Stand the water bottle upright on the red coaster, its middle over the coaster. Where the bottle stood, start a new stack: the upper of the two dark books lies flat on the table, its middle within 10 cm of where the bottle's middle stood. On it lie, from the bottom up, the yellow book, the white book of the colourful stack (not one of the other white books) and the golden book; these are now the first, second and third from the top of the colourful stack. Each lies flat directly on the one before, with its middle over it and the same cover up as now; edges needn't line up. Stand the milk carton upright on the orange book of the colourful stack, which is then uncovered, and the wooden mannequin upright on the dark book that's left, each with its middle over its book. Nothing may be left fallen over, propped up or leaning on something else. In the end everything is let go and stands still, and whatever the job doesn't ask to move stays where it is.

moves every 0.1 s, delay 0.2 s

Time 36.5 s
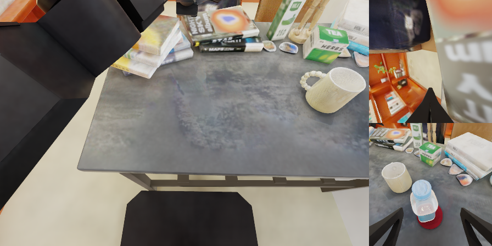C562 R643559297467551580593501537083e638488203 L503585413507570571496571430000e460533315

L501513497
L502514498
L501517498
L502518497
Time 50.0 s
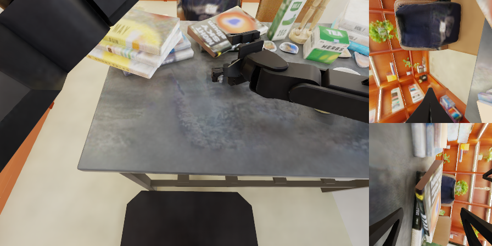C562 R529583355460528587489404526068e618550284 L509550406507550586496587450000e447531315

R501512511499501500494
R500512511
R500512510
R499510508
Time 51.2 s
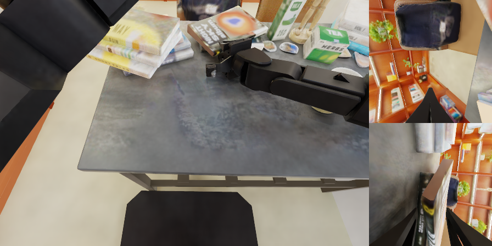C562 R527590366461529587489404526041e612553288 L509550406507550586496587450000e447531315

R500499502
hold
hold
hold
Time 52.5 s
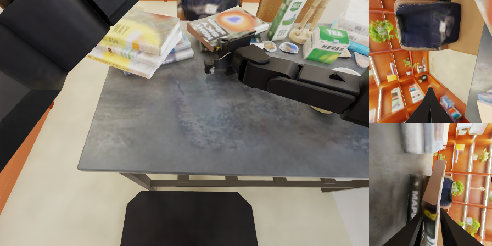C562 R526584367460517590492401515021e612553288 L509550406507550586496587450000e447531315

R504458475507499504480
R502445469505498504480
R499441467506495505490
R495444468507492505490
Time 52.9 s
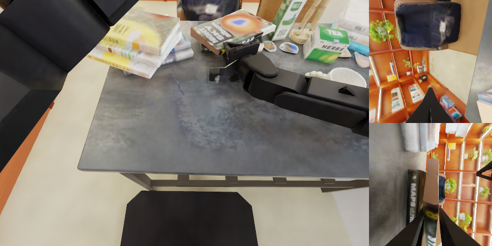C562 R530581357461514591494401513021e617553283 L509550406507550586496587450000e447531315

R496456468505492504490
R497466465504490503490e518491482
R496471463504489503490e518492480
R496475462504490504490
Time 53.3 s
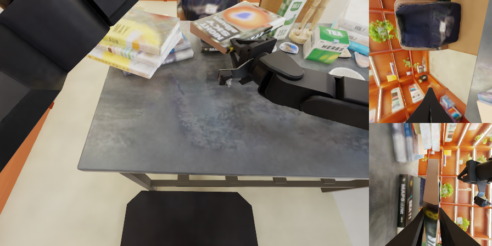C562 R530572346453512587494401510021e623548278 L509550406507550586496587450000e447531315

R495480461504488503490
R495484459503487503490
R496488459502487502490
R495490459502487502490
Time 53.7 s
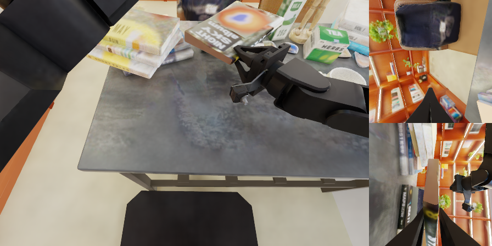C562 R528568331438510578494401508021e630545270 L509550406507550586496587450000e447531315

R495489460502487503490
R494490460502487503490
R494493460502487502490
R493495459502486502490
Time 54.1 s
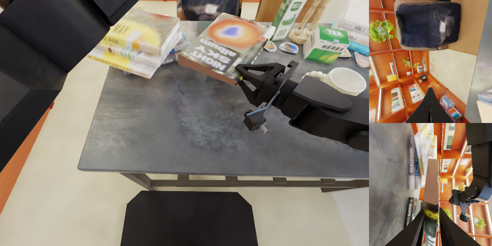C562 R527569316425511565493401508021e634543264 L509550406507550586496587450000e447531315

R493495462502487503490e507500485
R493498464501487503490e505503486
R493498465502487504490
R494498470502488503490
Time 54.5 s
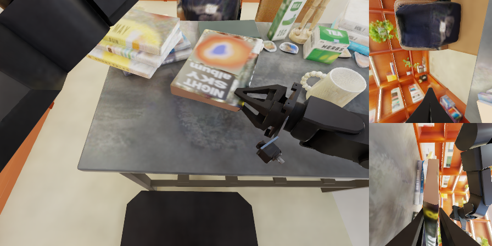C562 R525573301414511549491401507021e637542259 L509550406507550586496587450000e447531315

R492504473501488503490
R492510475502488502490
R494511483501491502490
R494510487500494501490
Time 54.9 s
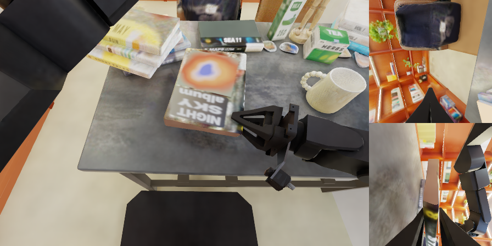C562 R523577290406510534491401504021e637544257 L509550406507550586496587450000e447531315

R492505488501494501490
R492500490501494502490
R493500493500496501490
R494500495500497499490
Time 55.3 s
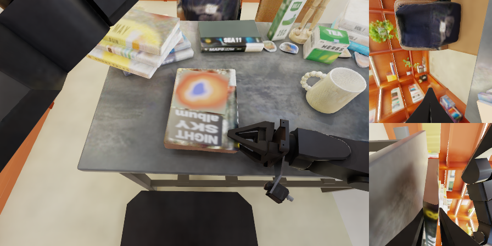C562 R522584286404513526488401505021e636546257 L509550406507550586496587450000e447531315

R494498495501497499490
R494491496502498502490
R494492498501498500490
R494495497501498498490
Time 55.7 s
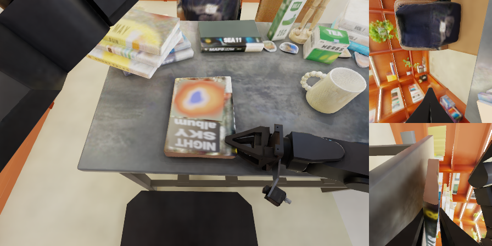C562 R522588285405518524483402507021e636547258 L509550406507550586496587450000e447531315

R494497498501499497490
R495499497499499497490
R496499497
R497498497
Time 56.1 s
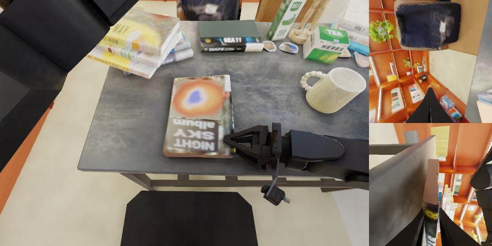C562 R521587285406522524478403506021e636546259 L509550406507550586496587450000e447531315

R498499497
R498499497
R497499497
R498499497
R498500498
R499500498
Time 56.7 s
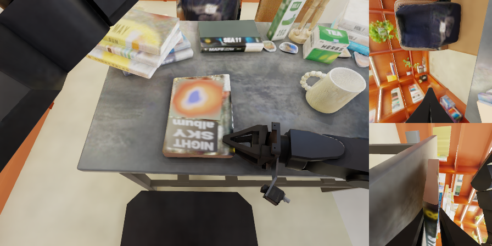C562 R521587285406523524478403506021e636546259 L509550406507550586496587450000e447531315

R499500498
R499501498
R499501498
R499501498
R499501498
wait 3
R500500499500499500540 L488501492502506499540
R500500499500500500540 L476502483504512499540
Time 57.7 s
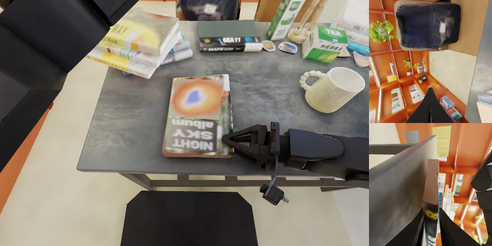C562 R520587285406523524478403506021e635546259 L509550406507550586496587450000e444531315

R500497503501501501533 L467510482504511500533
R497498505501500496512 L468524479501510501513
R495504505500500490500 L476534473500513501500
R492499504500500491500 L478532474500512501500
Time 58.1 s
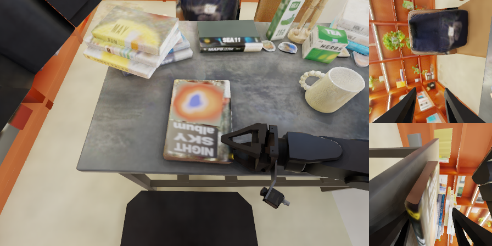C562 R520590283406527522474404509059e635546260 L500542402520542589492591459040e431531312

R493498504500500491500 L470529476500509501500
R496498503499499490500 L470528475501508500500
R497498503499499489500 L470530473500508500500
R500499503499500489500 L470532472499507501500
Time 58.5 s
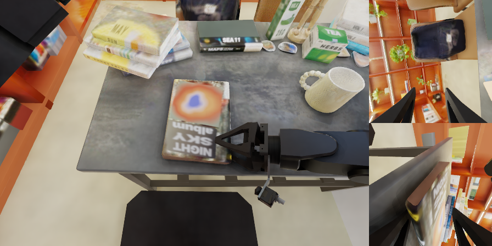C562 R518591284412543520458410512059e633545265 L490544393537536586486593467041e413535304

R502498502499500489500 L470529473500506501500
R505499502499500488500 L471530472499506500500
R509498502500500489500 L470531472498505500500
R513498501500500489500 L469529473499504500500
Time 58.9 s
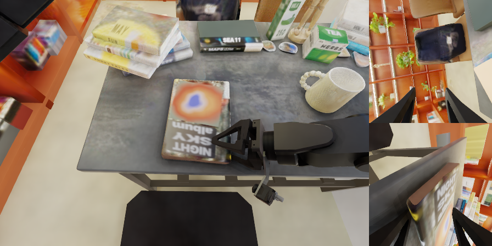C562 R519592284420557518445418515059e631543270 L480546385545532583484595472041e400537296

R515498500499500489500 L469527473499504500500
R515494502501500494500 L469527472498503500500
R515491503 L469524473499502500500
R518492503 L470524473499503500500
